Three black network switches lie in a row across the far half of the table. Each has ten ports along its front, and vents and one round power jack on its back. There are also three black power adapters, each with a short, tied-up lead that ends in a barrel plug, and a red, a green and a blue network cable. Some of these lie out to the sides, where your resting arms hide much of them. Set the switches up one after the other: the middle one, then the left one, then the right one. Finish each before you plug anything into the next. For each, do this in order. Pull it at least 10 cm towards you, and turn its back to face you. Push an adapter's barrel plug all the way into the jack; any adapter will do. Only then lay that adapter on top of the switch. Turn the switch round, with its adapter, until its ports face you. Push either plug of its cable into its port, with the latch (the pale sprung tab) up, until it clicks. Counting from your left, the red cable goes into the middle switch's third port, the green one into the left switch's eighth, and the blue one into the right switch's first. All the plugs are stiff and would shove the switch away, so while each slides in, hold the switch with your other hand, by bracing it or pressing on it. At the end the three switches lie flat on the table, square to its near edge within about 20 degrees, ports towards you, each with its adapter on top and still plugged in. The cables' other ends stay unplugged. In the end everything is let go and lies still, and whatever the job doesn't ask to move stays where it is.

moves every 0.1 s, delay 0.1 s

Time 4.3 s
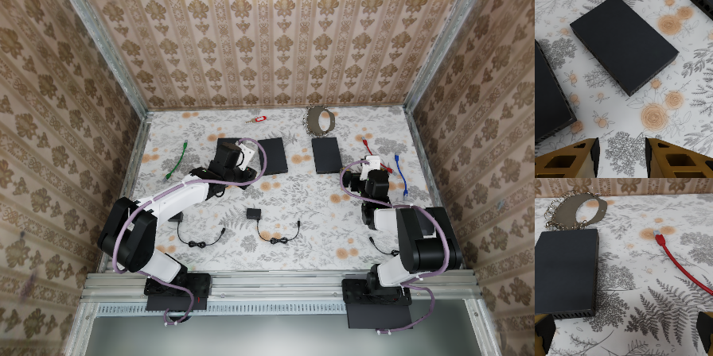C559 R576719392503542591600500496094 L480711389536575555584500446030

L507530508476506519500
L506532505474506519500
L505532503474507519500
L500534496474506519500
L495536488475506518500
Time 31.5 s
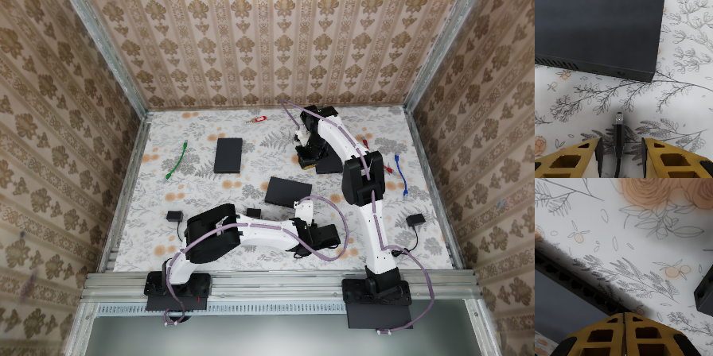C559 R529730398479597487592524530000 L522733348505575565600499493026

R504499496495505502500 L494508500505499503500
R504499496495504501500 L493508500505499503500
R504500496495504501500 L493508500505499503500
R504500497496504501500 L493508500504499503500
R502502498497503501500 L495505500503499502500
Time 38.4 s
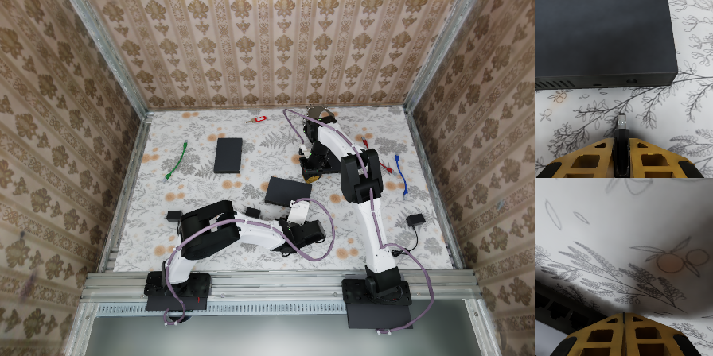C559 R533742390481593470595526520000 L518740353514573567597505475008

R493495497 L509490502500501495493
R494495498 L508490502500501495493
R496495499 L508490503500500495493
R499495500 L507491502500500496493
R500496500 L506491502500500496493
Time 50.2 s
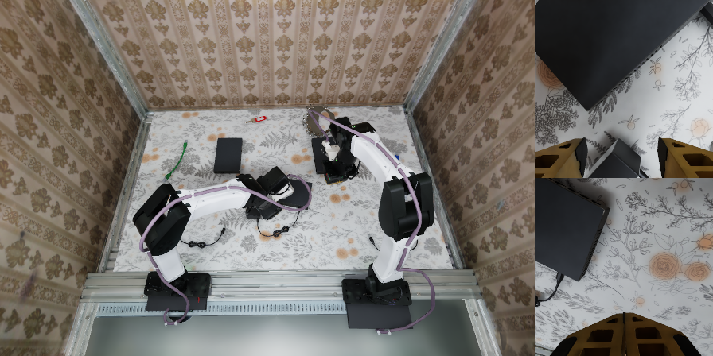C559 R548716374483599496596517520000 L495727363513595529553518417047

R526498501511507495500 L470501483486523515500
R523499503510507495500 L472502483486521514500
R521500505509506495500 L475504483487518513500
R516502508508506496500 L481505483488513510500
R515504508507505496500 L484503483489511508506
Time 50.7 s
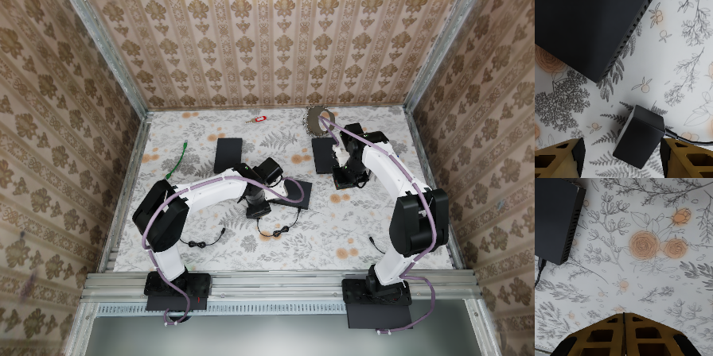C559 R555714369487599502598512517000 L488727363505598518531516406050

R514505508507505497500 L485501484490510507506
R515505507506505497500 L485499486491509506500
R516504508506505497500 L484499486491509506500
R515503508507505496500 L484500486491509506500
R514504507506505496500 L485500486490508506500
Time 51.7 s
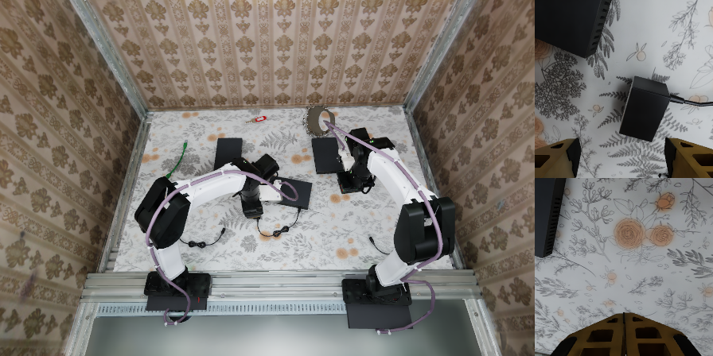C559 R559715366490599504598509515000 L482727362498599512515512402055

R508503512506503498500 L494500486494501502500
R507502511505503498500 L495501488495501502500
R504501509504502499500 L496501490496501501500
R502500506503501499500 L497500493
R501500503 L498500495
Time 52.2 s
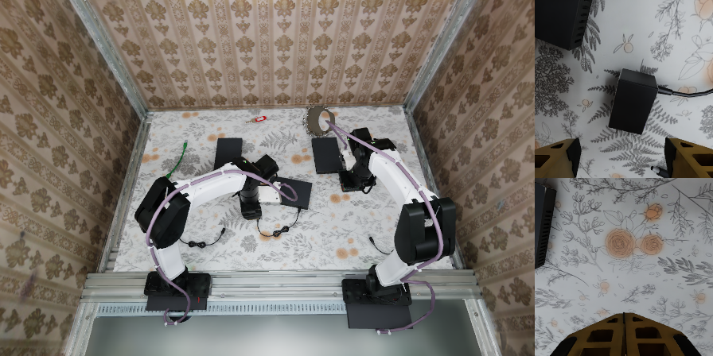C559 R561715368492599508599507512000 L481727360496600507514507401055

L499500497
hold
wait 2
L499506500500506500500
L499511501501513500500
L501515503501518500500
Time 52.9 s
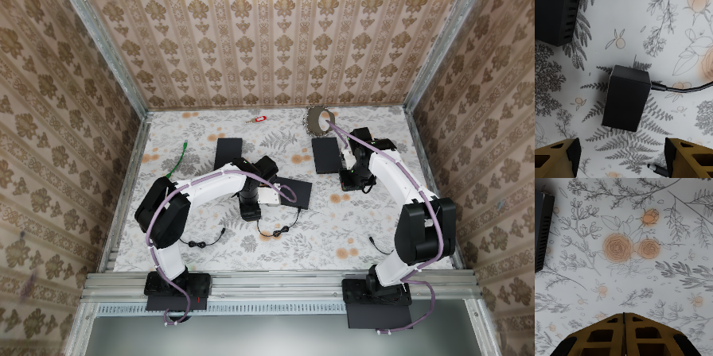C559 R561715369492599510599507512000 L480728358495600505512505401055

L505517506502520498500
L507517509503516497500
L507518509503512498500
L507517509502508498500
L506514509502504498500
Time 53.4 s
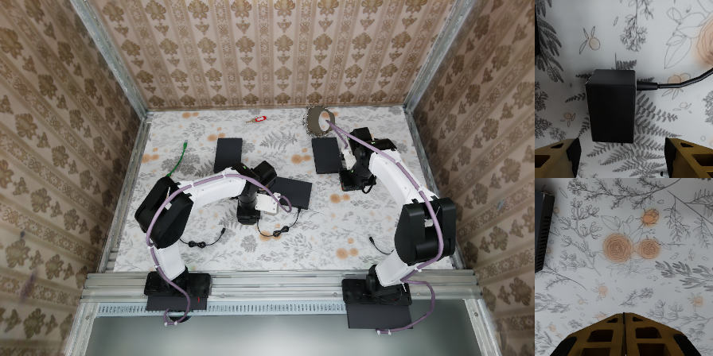C559 R561715369492599510599507512000 L480733357495600505492505400055

L505513508502502498500
L504514507
L504515507
L504516506
L504514506
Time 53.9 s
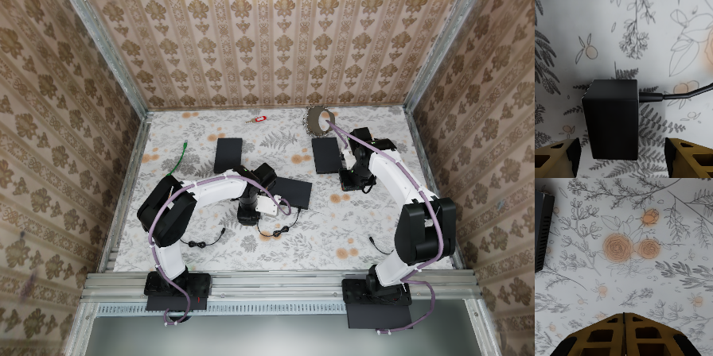C559 R561715369492599510599507512000 L480736358496600506489506401055

L504511506
L504508507
L504508506
L503507506
L502506505
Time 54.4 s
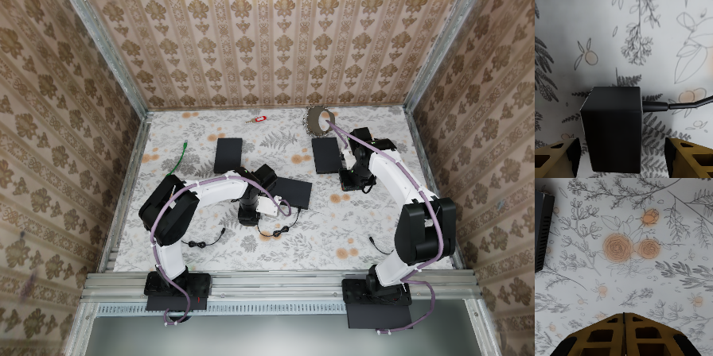C559 R561715369492599510599507512000 L481738358497600507489506401055

L501503503
L501502502
hold
hold
hold
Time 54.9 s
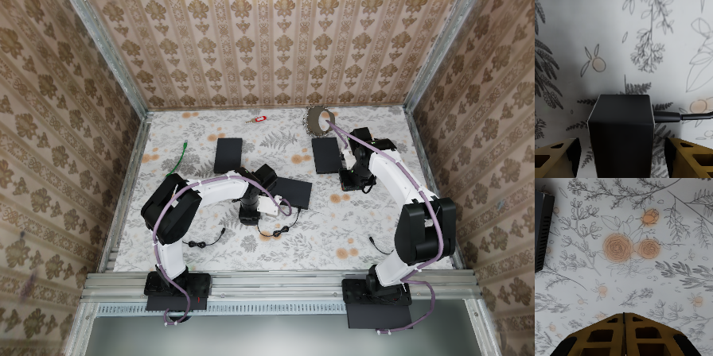C559 R561715369492599510599507512000 L481739359497600507489507401055

hold
hold
L499499499499500500464
L499499499500500500464
L499499500500500501482
L499499500500500501489
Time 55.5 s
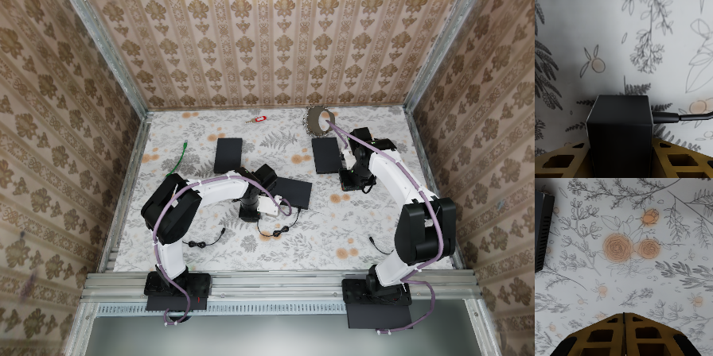C559 R561715369492599510599507512000 L481739359498600507490507401032

L499499500500500501489
L499499500500500501489
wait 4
L504477505503500498490
L509455510506500495490
L512447512506502495490
L514446512506505494490
L515461510504510497490
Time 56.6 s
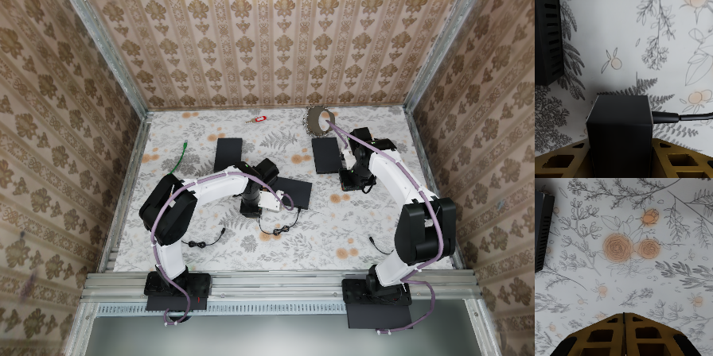C559 R561715369492599510599507512000 L484731362500600509489509401032

L516477507501515500490
L521487508501519501490
L525496511501522502490
L529499511501524502490
L531497512502526501490
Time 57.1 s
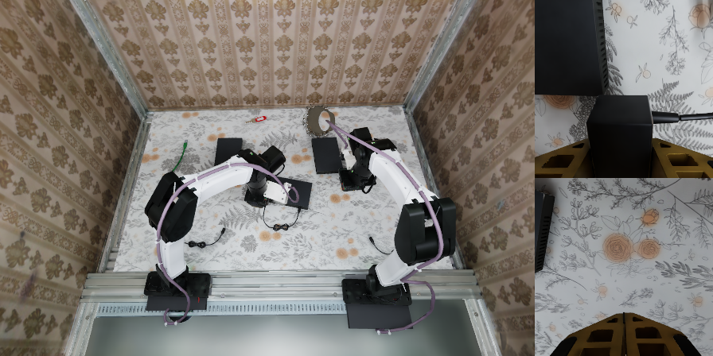C559 R561715369492599510599507512000 L490725367501599511472511404032

L533494513503527499490
L533494513503527499490
L533494512503527499490
L534495512502527499490
L533496511502527499490
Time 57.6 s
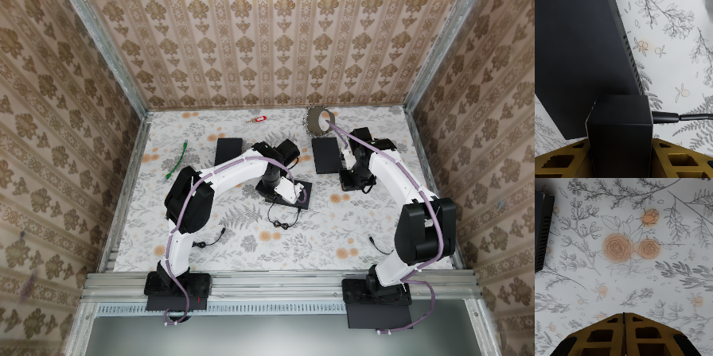C559 R561715369492599510599507512000 L502724374504599513445513417032

L533496510501527499490
L533496508501527499490
L533496507501528499490
L531500505500526500490
L528503503500524500490
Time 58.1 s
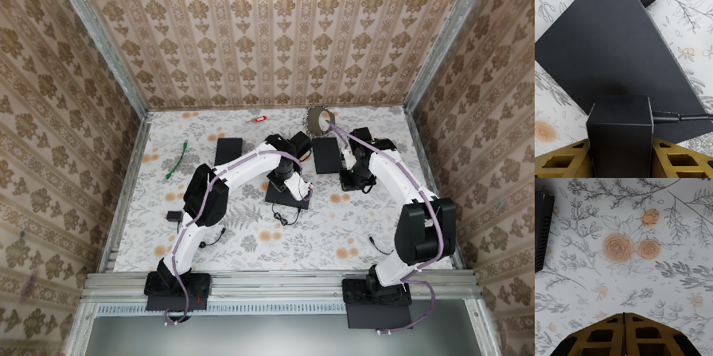C559 R561715369492599510599507512000 L513724381508599515423516438032

L518509498498518500490
L510512493497512501490
L506512491497508500490
L506511492498505500490
L507511492498504499490
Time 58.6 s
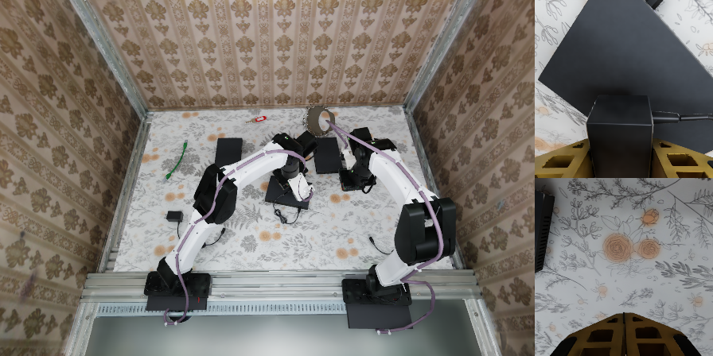C559 R561715369492599510599507512000 L517727382508599513414513451032

L507512492498503499490
L507514493498503499490
L508514493498503499490
L509513494498502498490
L509511495499502498490
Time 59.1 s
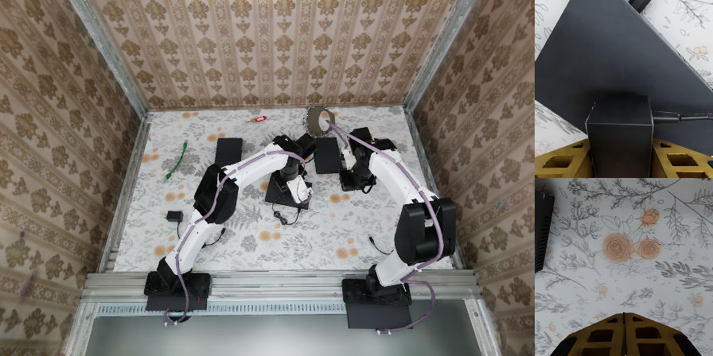C559 R561715369492599510599507512000 L515730381506599511413510452032

L509508495499502497490
L510506495499502497490
L510505496500502497490
L510504496500502497490
L510504496500502497490
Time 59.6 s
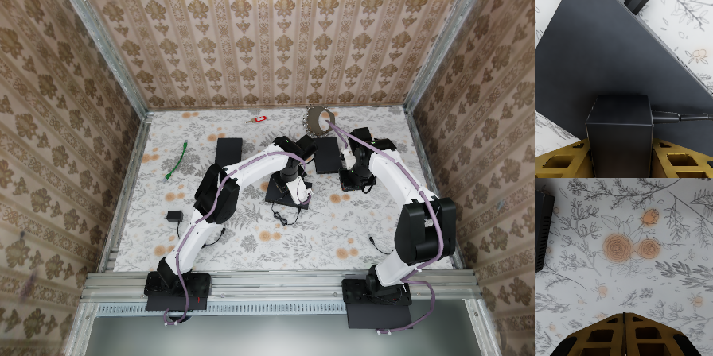C559 R561715369492599510599507512000 L515731381505599511413510452032

L509503496499502497490
L507502497
L503502499
L501502500
hold
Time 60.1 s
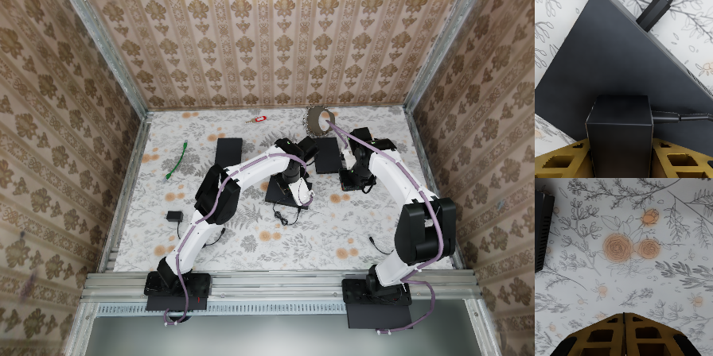C559 R561715369492599510599507512000 L518732380509599510412512454032

hold
hold
hold
hold
L499499500500500501525
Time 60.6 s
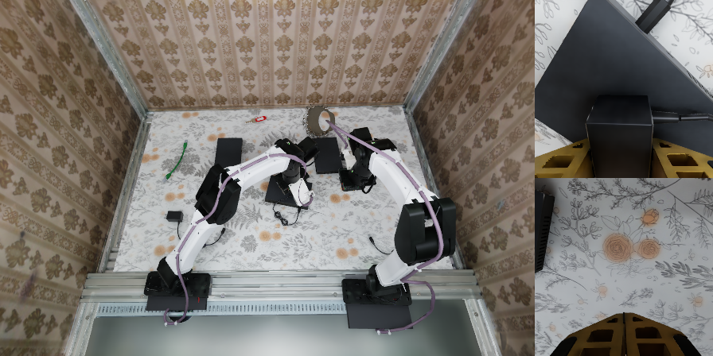C559 R561715369492599510599507512000 L518733380509599510412512454032

L499499500500500501525
L499499500500500500517
hold
hold
hold
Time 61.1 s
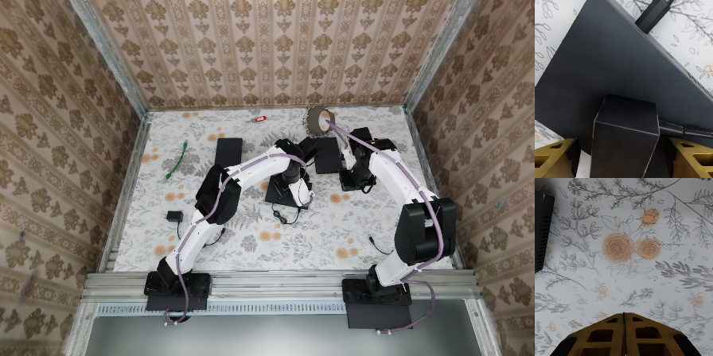C559 R561715369492599510599507512000 L518733380508599510412512454056

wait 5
R495500507501499500500 L501484502502499499500
R491500514502497501500 L503469504503499497500
R487499521503496501500 L505455505505499495500
R488500520503496501500 L505456505505499495500
R481505524503495500500 L496457501503495496500
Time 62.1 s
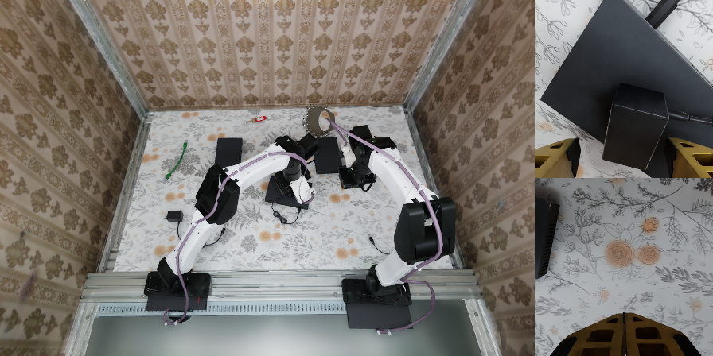C559 R560714372492599512599507513000 L519729381510599511412514454056

R476508527503493500500 L488456497502491496500
R468509533503492500500 L479459495501485496500
R465509534504492501500 L474464493501480495500
R464509531504492501500 L468475493499476496500
R463509529504493501500 L468483498499472495500
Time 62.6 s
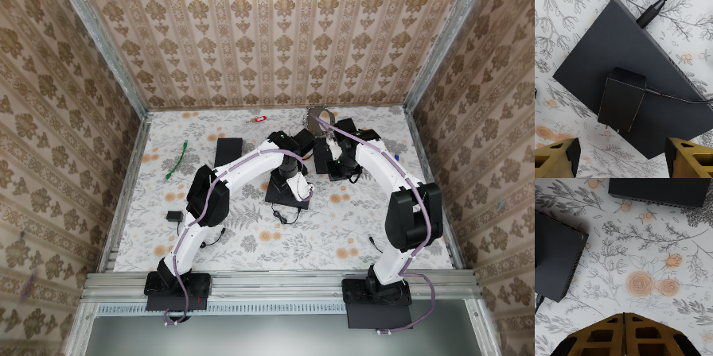C559 R551715380490598514597507522000 L514720377511599512417515446056

R462510528504493501500 L472485503501470493500
R461510527504494500500 L475484504502470492500
R461512525503495500500 L478481505504470491500
R461512525503495500500 L478480506504470490500
R463513525503495500500 L477481506504470490500
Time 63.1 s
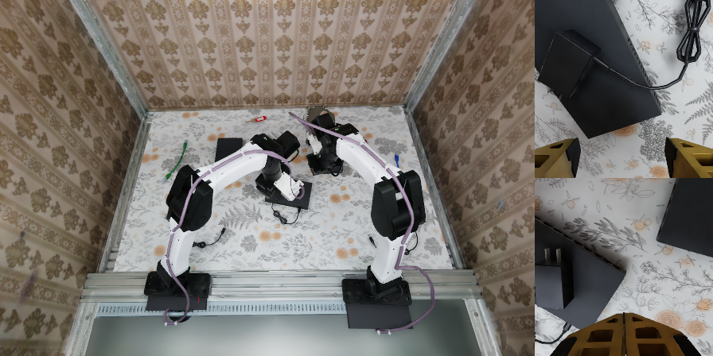C559 R536717388487598517594507533000 L501719374508599510438513422056

R463513525503496499500 L477483506504470491500
R463514524503496499500 L477484506504470491500
R462514523503496499500 L478485505504470491500
R462515520502496499514 L477485505504470492500
R463515518502496499506 L476485505504469492500
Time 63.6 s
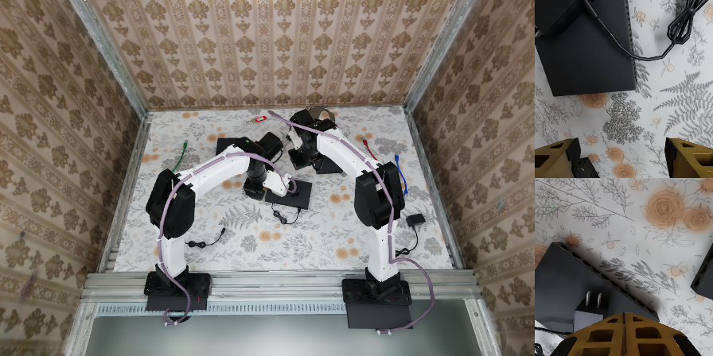C559 R521718396484597520591507541001 L490718373508599512467514407056

R463516514501496498508 L476485506504469492500
R463518510501496497500 L475485506504469492500
R463519507500497497514 L475486506504470493500
R464521504499497497510 L475486505504470493500
R468522502498498496514 L474487504504470493500
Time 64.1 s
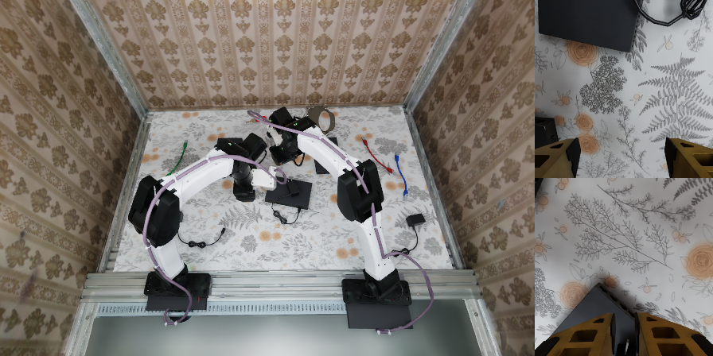C559 R505719402480595524587506548017 L479716371508599513500513401056

R472524501497498495509 L474487504504471493500
R484523499497499495505 L482487506505478494500
R493528496495500494500 L485488507505479495500
R499531494494501494500 L486489506505480495500
R499533495494501494500 L483490505504480496500
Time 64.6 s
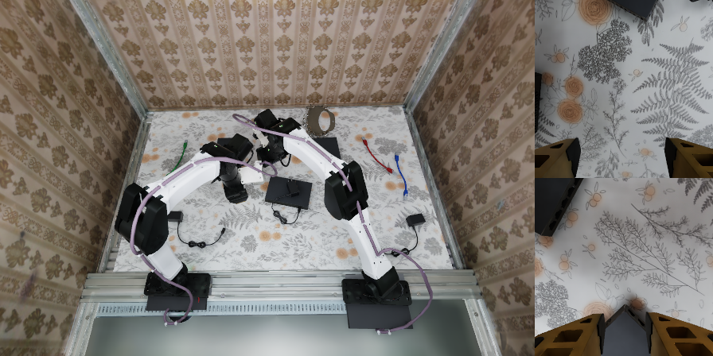C559 R496721403479595523585506552028 L471715370508599514527511404056

R499530495495501494500 L487489507505484496500
R499527495496501494500 L490490507505486497500
R499524496496501495500 L490493505504487497500
R500525496496501495500 L488494505504487498500
R501527496496501495500 L488493506504487498500
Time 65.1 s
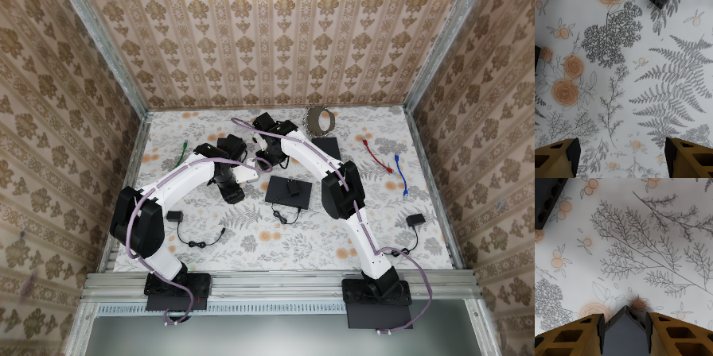C559 R496726402481596520585505552028 L467715370507599513541509409056

R502528495495501495500 L489492506504488498500
R502529494495501495500 L489492506504488498500
R502529494495501495500 L490492505505490498500
R502527494495501495500 L493491505505492498500
R502526495496501495500 L495491506505494498500
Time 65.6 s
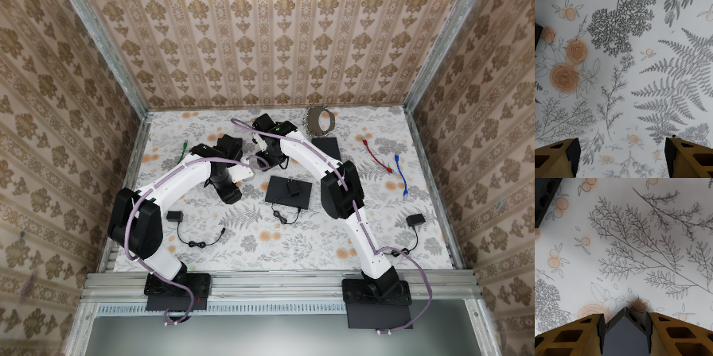C559 R496727402482596520585505552028 L464716369506599513550508414056

R502526495496501495500 L497491507505495498500
R502526495496501495500 L497491507505496498500
R502526495496501495500 L497491506505496498500
R502522495496501496500 L498492506505496499500
R502513496498501497500 L499495505504498499500
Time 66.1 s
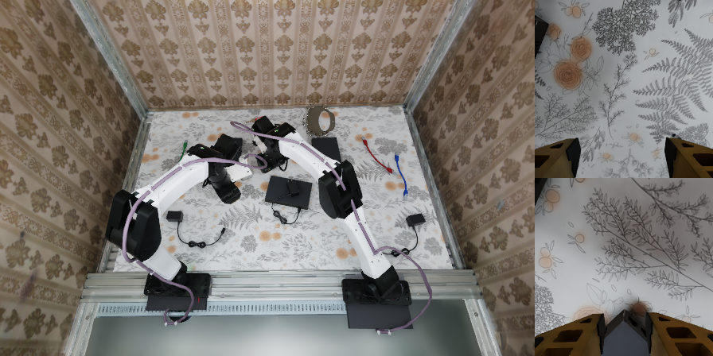C559 R496731401484597517586504552028 L463714370507599515552509415056

R501504498 L499499504
L499501502
L499500502
hold
hold
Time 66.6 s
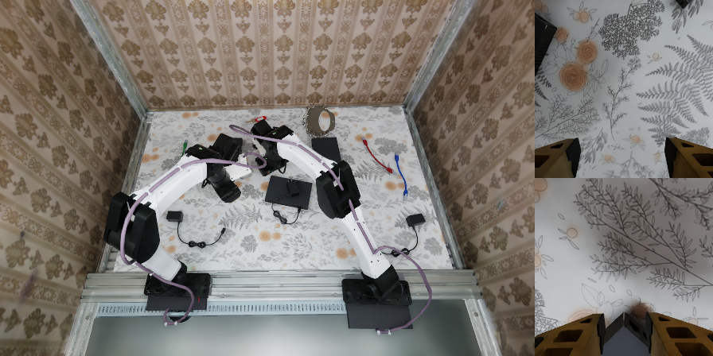C559 R496734400487598516586503551028 L463714371508598517554510416056

R500506502
R500514504501500499500
R499521504
R498525505
R500507506502501501500
R501487506503501502500
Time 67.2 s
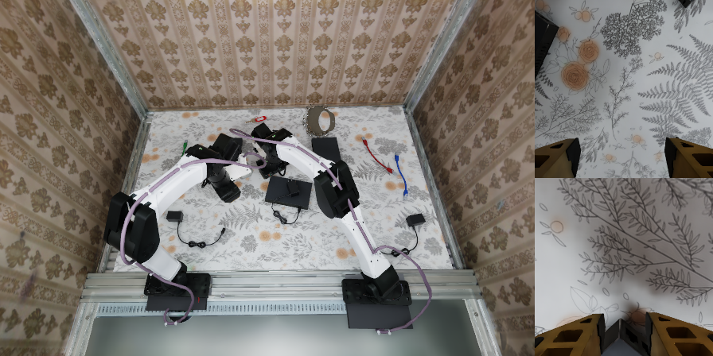C559 R497739400489598515586502551028 L463714371508598517554511416056

R508480509503503502500
R516479511501506500500
R525482508498508498500
R533484504495510496500
R542488498492512494500
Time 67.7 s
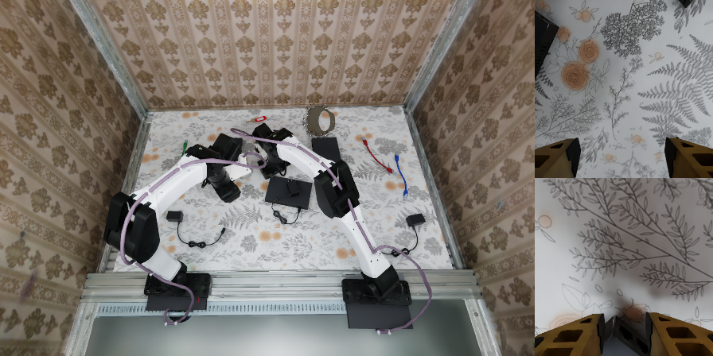C559 R500739400491599513588501548029 L463714371508598517554511416056

R548490491489513493500
R547492484487513493500
R544494479485512494500
R541493476486512496500
R539489475486512497500
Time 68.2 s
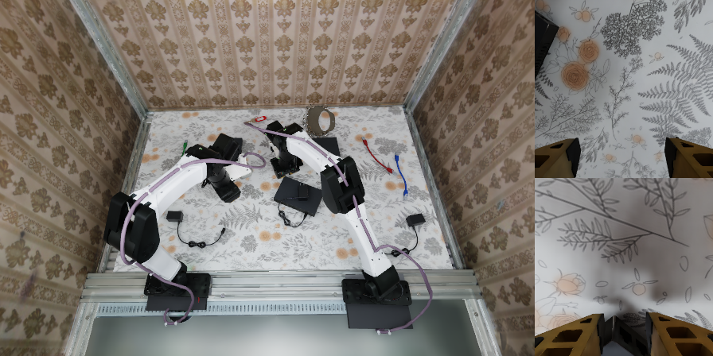C559 R513741397500600502594500535029 L463714371508598517554511416056

R536485478489513500500
R533479483493513501500
R531479484496513503500
R528479486498513504500
R526481486500513505500
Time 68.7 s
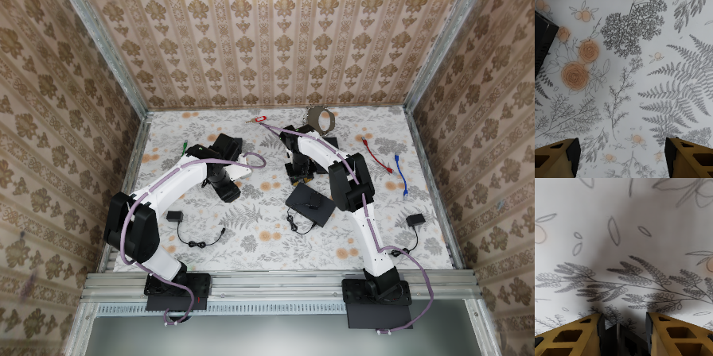C559 R527743389506599488598497521029 L463714371508598517554511416056

R523481489502513506500
R520482491503512506500
R518483493504512506500
R512484496504509506500
R507484499504507506500
